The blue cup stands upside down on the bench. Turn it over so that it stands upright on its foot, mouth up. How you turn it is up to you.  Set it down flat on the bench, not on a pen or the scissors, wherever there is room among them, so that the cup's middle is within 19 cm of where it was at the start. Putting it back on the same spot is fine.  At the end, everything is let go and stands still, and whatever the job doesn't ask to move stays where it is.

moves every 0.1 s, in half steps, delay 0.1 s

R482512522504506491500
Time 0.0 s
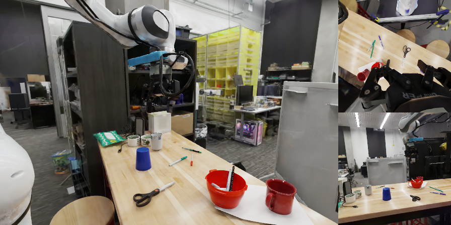C511 R491533393494596473420512559087e423453317

R466522544511514481500
R459526550512516479500
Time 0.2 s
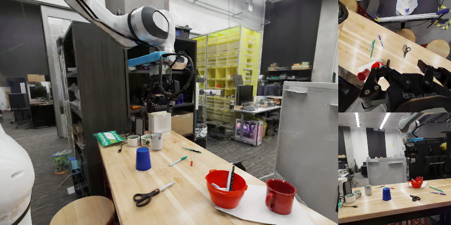C511 R490534395496597474421513561087e422453317

R447530553515518476500
R444530554516518474500
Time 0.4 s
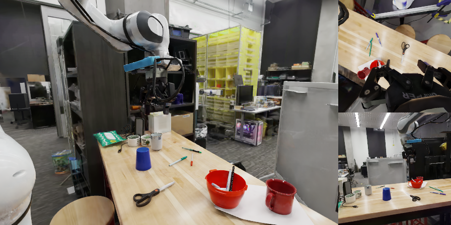C511 R487536399499597476424515563087e421453317

R442532557517520473500
R456522537512516479500
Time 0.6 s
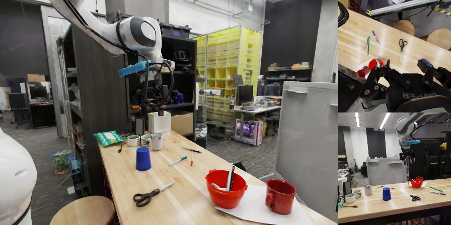C511 R483539404504598480427516567087e420453316

R459524537511516478500
R461526541512518477500
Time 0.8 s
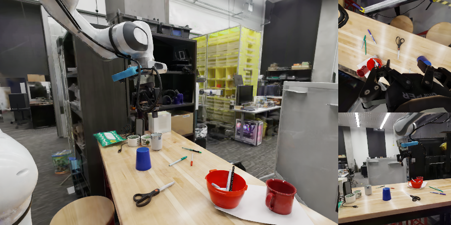C511 R479541409508598483430518570087e418453316

R458532551514520473500
R466524537510514480500
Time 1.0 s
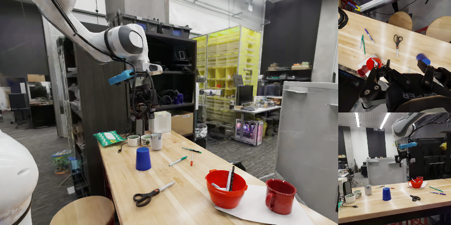C511 R475544414513598486435519574087e417453316

R465526539511514478500
R465528546512516477500
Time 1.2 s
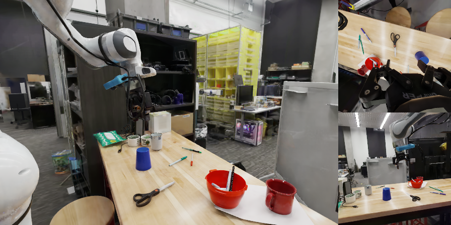C511 R473545416517598488438520576087e417453316

R461534558514520473500
R468528544510516480500
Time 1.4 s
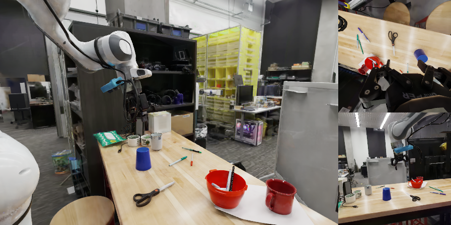C511 R470547419522597490442521579087e416453317

R468534548510516480500
R469538554512516479500
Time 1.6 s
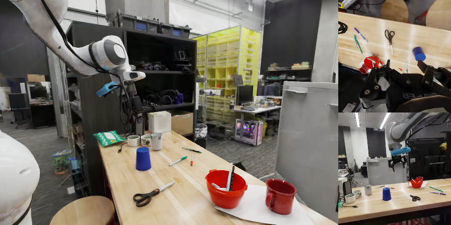C511 R466550424527596492447522582087e416453318

R463544565514518478500
R471536551510514483500
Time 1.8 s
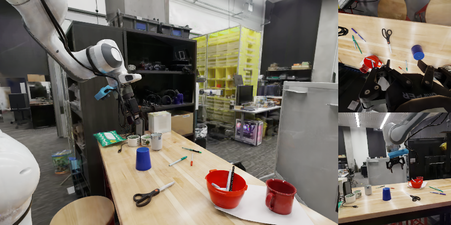C511 R464552427531595494450522584087e416453320

R471540553510516483500
R472542559511516481500
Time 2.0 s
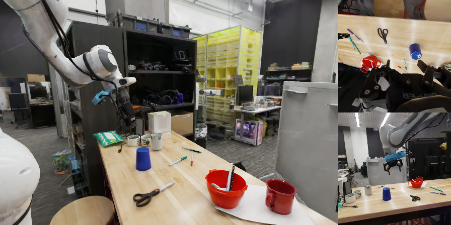C511 R461555430535593495454522586087e417453323

R469546571514518478500
R474536560510514483500
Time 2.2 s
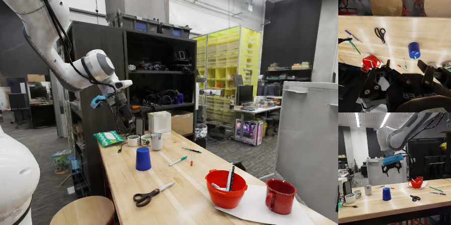C511 R458559435542591497460522589087e418454327

R473542565512516484500
R477546570513518482500
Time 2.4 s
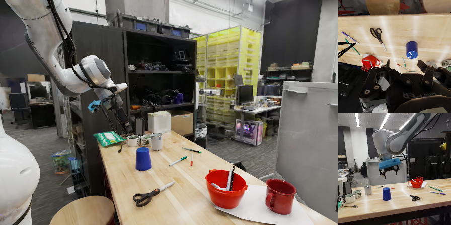C511 R455562438546589497463522590087e420454331

R474554577515520479500
R478544561511516485500
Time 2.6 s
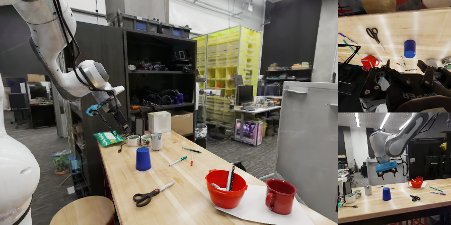C511 R454564441549587499467520592087e422455334

R481550558511518481500
R489548556512522477500
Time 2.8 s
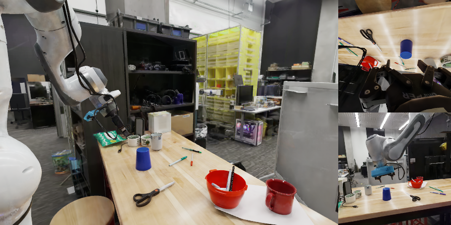C511 R451569446554584500471518594087e425457341

R494540550512520477500
R496542544512522477500
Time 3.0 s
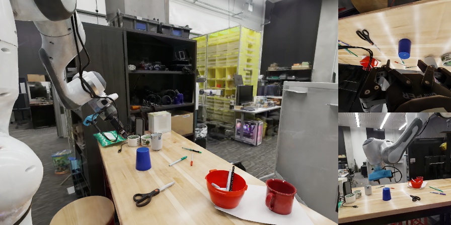C511 R451573449559581501477516596087e427459346

R502540538513522475500
R507534535513522475500
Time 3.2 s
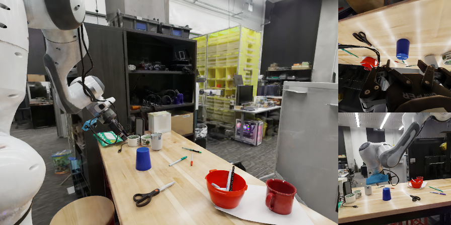C511 R450575451562578501481514597087e428461350

R509530529513522475500
R512526524512520477500
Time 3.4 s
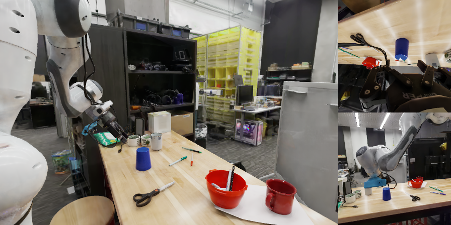C511 R450578452567574500486512598087e429463354

R515520521512518477500
R516516516511516478500
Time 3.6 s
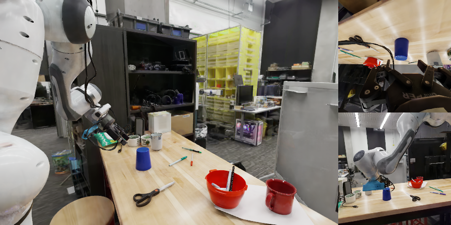C511 R450580453571571499491510599087e430465358

R515512513512518477500
R516512512514520473500
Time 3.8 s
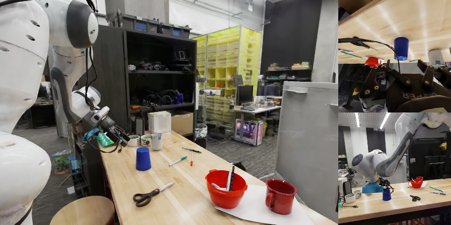C511 R452582454575566499496507600087e430467361

R515510511514520473500
R511506513511516481500
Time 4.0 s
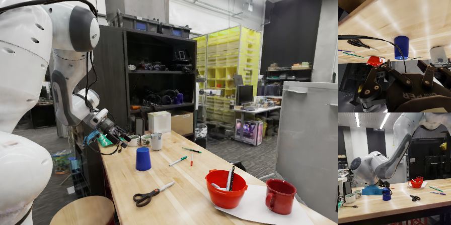C511 R452582454578563498500504600087e429469363

R508504513507510487500
R508498513503506492500
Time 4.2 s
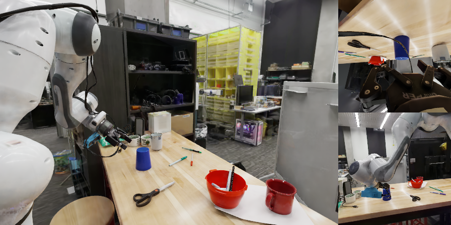C511 R452584454580559496504501600087e429471366

R510492510502504494500
R509492509501504496500
